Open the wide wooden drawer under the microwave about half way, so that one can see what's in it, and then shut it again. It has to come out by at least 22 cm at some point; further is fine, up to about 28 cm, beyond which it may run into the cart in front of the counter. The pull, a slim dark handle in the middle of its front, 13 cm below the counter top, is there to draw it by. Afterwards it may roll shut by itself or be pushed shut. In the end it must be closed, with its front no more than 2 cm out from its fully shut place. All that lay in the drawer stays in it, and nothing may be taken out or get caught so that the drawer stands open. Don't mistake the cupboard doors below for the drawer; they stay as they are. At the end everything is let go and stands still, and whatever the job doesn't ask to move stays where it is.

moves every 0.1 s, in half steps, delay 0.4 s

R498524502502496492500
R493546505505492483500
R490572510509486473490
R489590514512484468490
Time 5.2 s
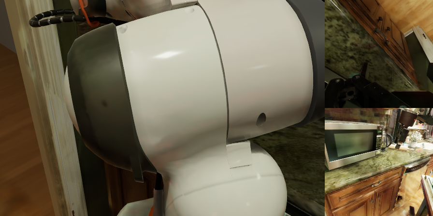C535 R494612452507598520401509491088e508536321

R491588515512486470492
R495590517512486470494
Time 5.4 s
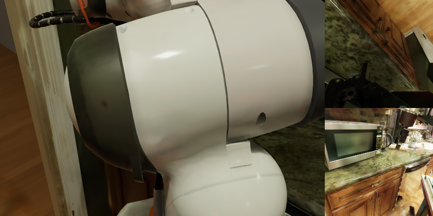C535 R494614452509598520401511490088e508536321

R496588520512486468494
R498580520512486472495
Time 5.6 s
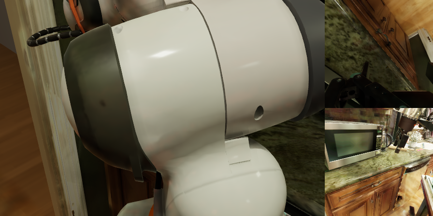C535 R492620453516596522403519486078e507536322

R496584522512484472494
R495588524514484470494
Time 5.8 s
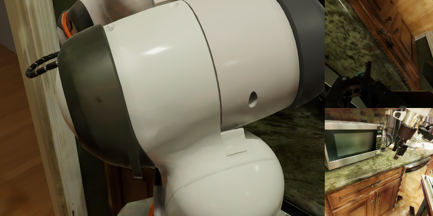C535 R491628453522594525405527482076e505535324

R495582524514486472500
R492588523511484474494
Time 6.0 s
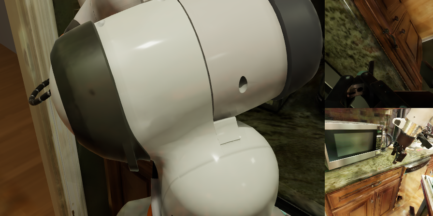C535 R491634454529591528409536479072e504535327

R491590525511484474494
R491584525509484475500
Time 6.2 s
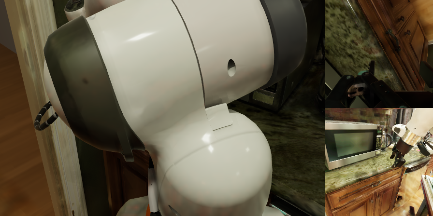C535 R491640455536588532413544476065e501535330

R491590527508484477494
R490592529509484475494
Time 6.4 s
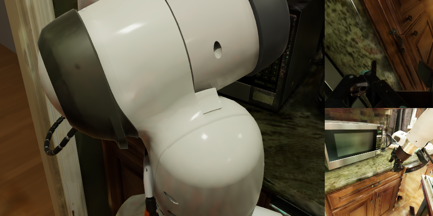C535 R491646456542584536418552475064e500535335

R492584531508486477495
R491586537508488477500
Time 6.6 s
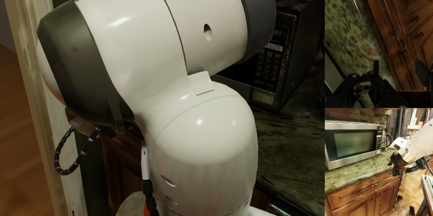C535 R491653457547578540425560472059e499534341

R490590543509488475500
R490586543508488477500
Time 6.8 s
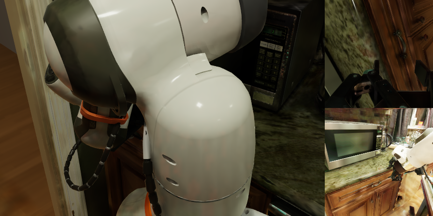C535 R491659457551574544431566470053e500535348

R491594545508488477500
R494594544508488477500
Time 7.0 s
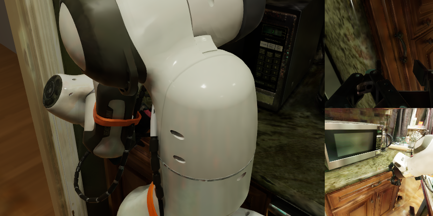C535 R492665458554569548438572469053e502535357

R498590542508488477500
R498570534505492483500
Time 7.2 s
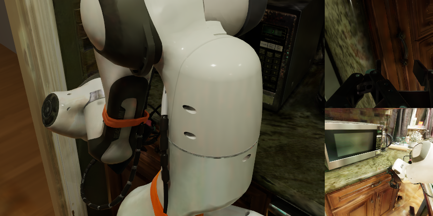C535 R493670460558563552445577468053e506538368

R502558533505494485500
R504542533507494485500
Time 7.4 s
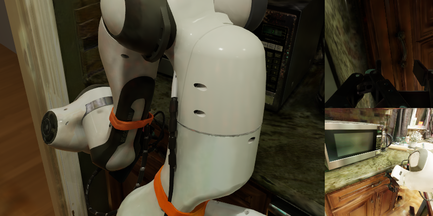C535 R493676462560558556451581468053e508542379

R506532534507494487500
R506528532507496487500
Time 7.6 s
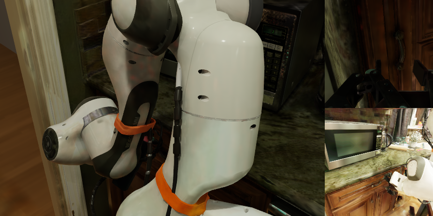C535 R493683464561554558457584467053e509547388

R505522527508496489500
R505520525508496491500
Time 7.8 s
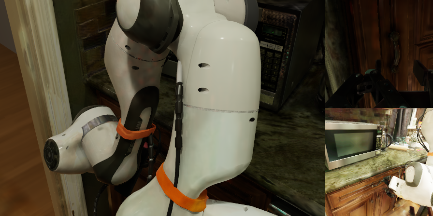C535 R494686465562552559460586467053e510551393

R504518523507496493500
R504516521505496493500
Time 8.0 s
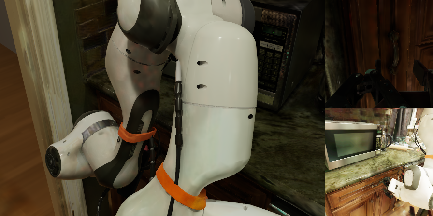C535 R495688467562549561464587467053e509554396

R504514521505496493500
R502510521505498493500
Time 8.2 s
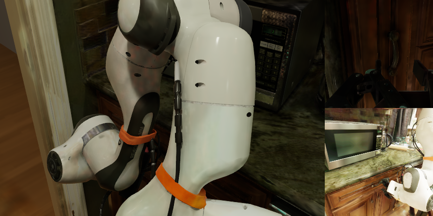C535 R495690468563547562466588467053e509556398

R501506518507498495500
R499502516507500497500
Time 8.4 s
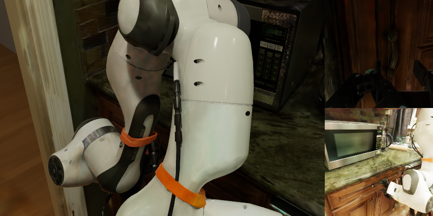C535 R496692468563546563468589467053e509557400

R497498514
R500496512
